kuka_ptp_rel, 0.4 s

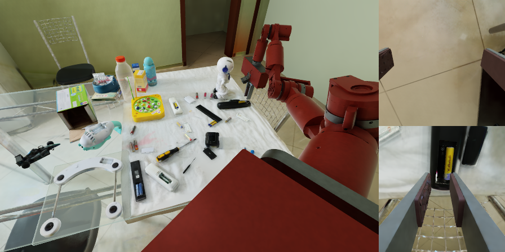R joints 161 -39 -68 -36 -6 113 -114, 425 -785 67, 1 0 -100, 85 -53 1, 20. L joints -58 -84 104 -74 13 28 -26, 196 435 -409, 24 0 -97, 0 -100 0, 94. Torso joints 579. Base. Head -46 45. Camera 95 -42 602, 51 -50 -70, -71 -71 -1

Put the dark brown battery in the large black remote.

R: PTP_REL {A1 -5.09, A2 -0.59, A3 1.54, A4 -7.28, A5 3.51, A6 4.58, A7 -3.12}
R: GRIP(17.8)
L: PTP_REL {A1 -0.01, A2 -0.02, A3 -0.03, A4 0.01, A5 0.00, A6 0.00, A7 0.06}
